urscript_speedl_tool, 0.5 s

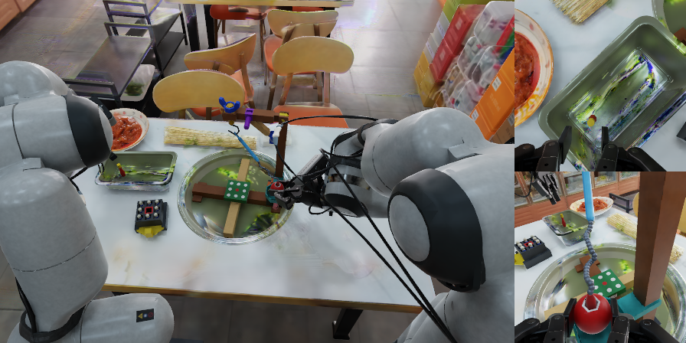R 57 800 588, -72 50 48, 60 10 80, 40. L -487 825 748, 19 97 18, 66 2 -75, 37. Camera 952, 0 78 63, 100 0 0

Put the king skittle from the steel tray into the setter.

speedl(in_tool([-0.002, 0.001, 0.001, 0.00, 0.00, 0.00]), a=5) # right
rq_move(252) # right
speedl(in_tool([0.001, 0.001, 0.000, 0.00, 0.00, 0.00]), a=5) # left
rq_move(148) # left
